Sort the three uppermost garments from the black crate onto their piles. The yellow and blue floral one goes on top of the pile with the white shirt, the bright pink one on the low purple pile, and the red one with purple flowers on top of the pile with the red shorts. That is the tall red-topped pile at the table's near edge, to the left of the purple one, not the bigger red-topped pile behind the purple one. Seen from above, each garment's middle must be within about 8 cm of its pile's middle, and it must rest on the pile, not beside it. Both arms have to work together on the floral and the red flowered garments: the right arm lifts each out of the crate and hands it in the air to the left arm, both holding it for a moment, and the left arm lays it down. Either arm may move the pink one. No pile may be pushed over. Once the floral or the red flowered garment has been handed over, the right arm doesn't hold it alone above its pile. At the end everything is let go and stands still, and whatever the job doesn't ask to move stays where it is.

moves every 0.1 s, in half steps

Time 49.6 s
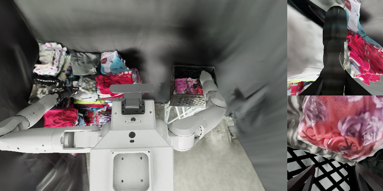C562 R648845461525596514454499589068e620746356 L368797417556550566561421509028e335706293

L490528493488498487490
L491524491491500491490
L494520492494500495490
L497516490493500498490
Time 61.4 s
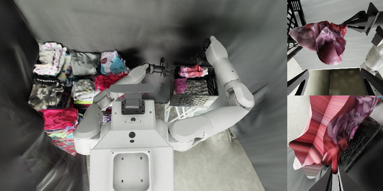C562 R611754453498600496452502588009e639711350 L564763442600504493503401490089e434766369

R503492500e505480496 L505506504
R501492502e504480499 Le499492508
R502484503 Le496492508
R502490503
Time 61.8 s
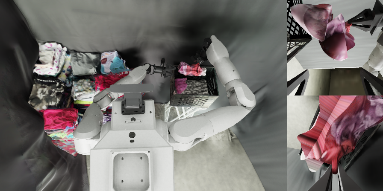C562 R611752453498600498453500588009e640709350 L565764441600505492504401490089e434765370

R502502499 L496496505
R502510496 L496496505
R500504497 L498498504
hold
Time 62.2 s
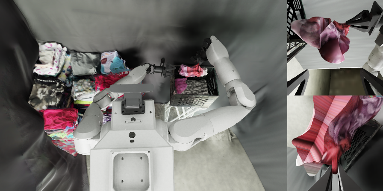C562 R611753453498600497453502588009e640708350 L565764442600505492504401490089e434765370

hold
hold
hold
hold
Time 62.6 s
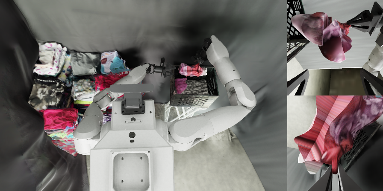C562 R611753453498600498453501588009e640708350 L565764442600505492504401490089e434765370

hold
hold
hold
hold
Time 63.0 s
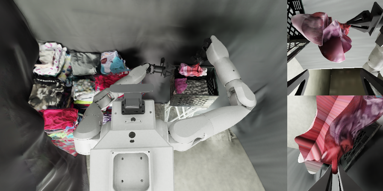C562 R611753453498600497453501588009e640708350 L565764442600505492504401490089e434765370

hold
hold
hold
hold
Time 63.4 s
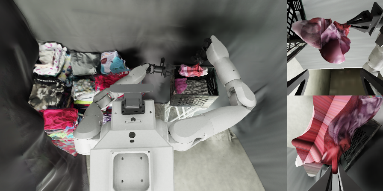C562 R611753453498600497453501588009e640708350 L565764442600505492504401490089e434765370

hold
hold
hold
hold
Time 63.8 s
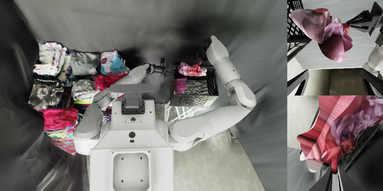C562 R611753453498600497453501588009e640708350 L565764442600505492504401490089e434765370

hold
hold
hold
hold
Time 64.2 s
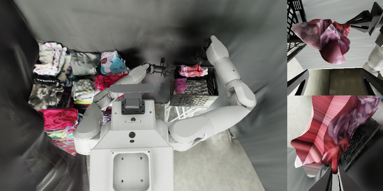C562 R611753453498600497453501588009e640708350 L565764442600505492504401490089e434765370

hold
hold
hold
hold
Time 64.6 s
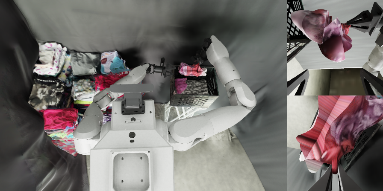C562 R611753453498600497453501588009e640708350 L565764442600505492504401490089e434765370

hold
hold
hold
hold
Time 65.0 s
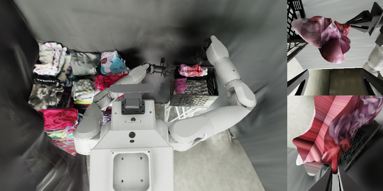C562 R611753453498600497453501588009e640708350 L565764442600505492504401490089e434765370

hold
hold
hold
hold
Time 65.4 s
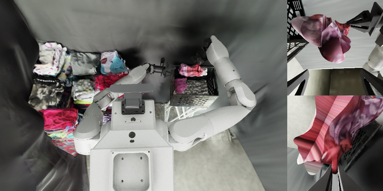C562 R611753453498600497453501588009e640708350 L565764442600505492504401490089e434765370

hold
hold
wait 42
L513502498
L526502496
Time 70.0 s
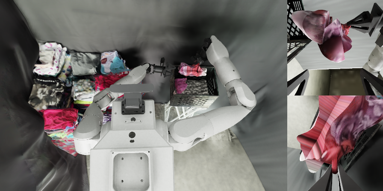C562 R611753453498600497453501588009e640708350 L564764442600505492504401490089e434765370

L552506490
L575506480
L584506476
L578504478
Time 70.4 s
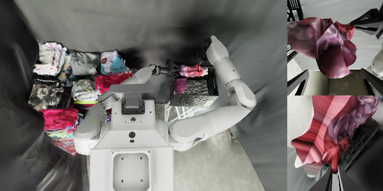C562 R611753453498600497453501588009e640708350 L578766440600504493503401490089e443764370

L561502485
L549504489
L531504495
L524504495e514488509
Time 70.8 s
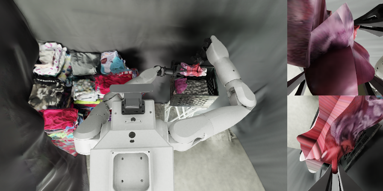C562 R611753453498600497453501588009e640708350 L586766438600504492503401490089e451764370

L512502496e504490509
hold
L500496503
hold
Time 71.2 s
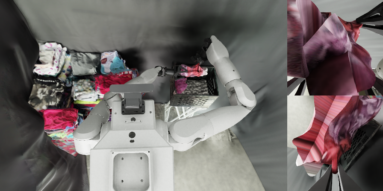C562 R611753453498600497453501588009e640708350 L587767438600505492504401490089e451763371

L498500501499500498460
L498500501499500498460
L500500500500502500460
L502502499500502500460
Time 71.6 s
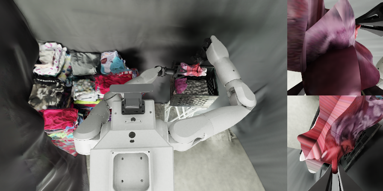C562 R611753453498600498453501588009e640708350 L587766438600503492503401490057e451762371

L500502500500500500460
L500502500500500500460
L500502497500500500460
hold
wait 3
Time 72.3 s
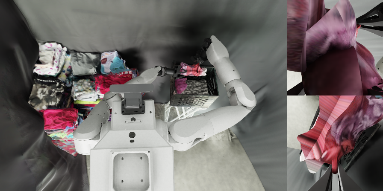C562 R611753453498600498453501588009e640708350 L587766438600504492503401490057e451762371

R500500500498500501540
R500500500498500501540
R498500501500500500540
R501502502502500499532 L501488502
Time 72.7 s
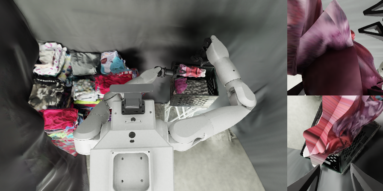C562 R611753453497600497453501588056e640708350 L586769438600506492505401490056e451763371

R500502500500500500518 L501488502
R500502500500500500508 L503488500
L503490500
L502492499
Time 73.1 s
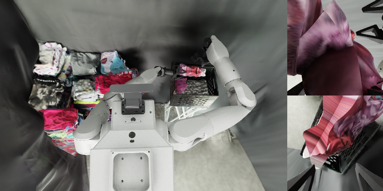C562 R611753453497600497453501588068e640708350 L587768438600505492504401490056e451763371

L502494499
R501490502
R501478502
R501452502 L488496501501498502490
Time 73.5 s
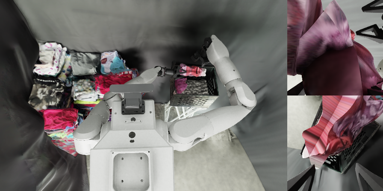C562 R611751452498600497453502588068e640707350 L587768438600505492504401490056e450763371

R502430503 L474490502
R501418504e499462508 L446478504504492502490
R502420506e500454507 L420476509505488504490
R502434503 L389470511508484504490
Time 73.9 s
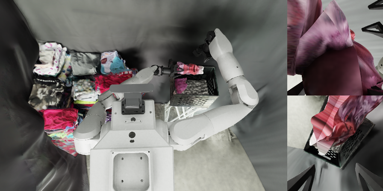C562 R611738453497600497453501588068e640702351 L578761438600506497505401487056e440765370

R504442505 L374466510509482506490
R502468503 L363462506509478506490e392536450
R502488499 L359464504510476507490e400542437
Re503478498 L359472496510468507490
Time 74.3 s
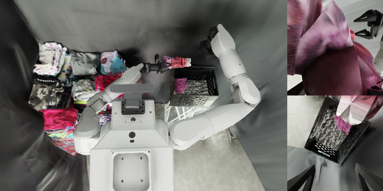C562 R611732454497600498453500588068e640698352 L552749441599508515511403480056e420769362

R500504497e503474498 L365492482508466511490
R501502502500504500500 L365496484509464513490e410536414
R500490507504508502500 L355486492511462512490e421536409
R498514507502516503500 L357482490513460511490e423528408
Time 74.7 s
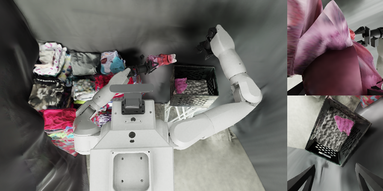C562 R610732454496600499456500590068e640696351 L526744440591512539522405478056e403775348

R499538506500524503500 L363488478511464512490
R499560506498532504500e504500495 L363498478509464513490
R499572506499536506500e504502495 L363496481511462515490e424502412
R498566507499538506500 L364496473509464513490e429500406
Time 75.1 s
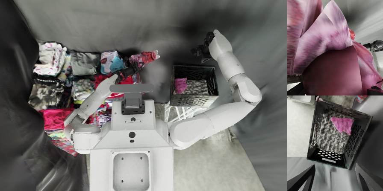C562 R610744456494600500478499597068e640697351 L499740438577513563534409477056e387775332

R495556511502538506500 L369502467505466511490
R496564508502538506500 L375512455503474510490
R495570506499538506500 L372516457501476512490
R500550500498522504500 L417514471500486507490e452482431
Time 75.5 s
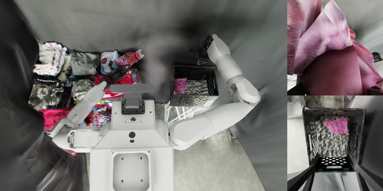C562 R609754458489599504503496600068e640700351 L474738431563514576542411482056e373771315

R501550502498522504500 L434518467498488507490e465486431
R500532503500516503500 L456514473498492504490
R498544504500524503500 L440514465499490506490
R498532501498518501500 L441516476500488507490
